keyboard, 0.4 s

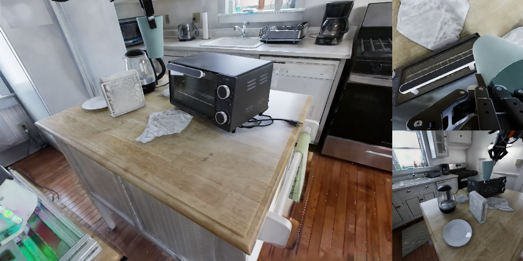R -148 41 718, 11 98 17, -32 -13 94, 4. Camera 391, -4 55 84, 100 8 0

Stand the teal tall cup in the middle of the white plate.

> a44 f1 w16 x4
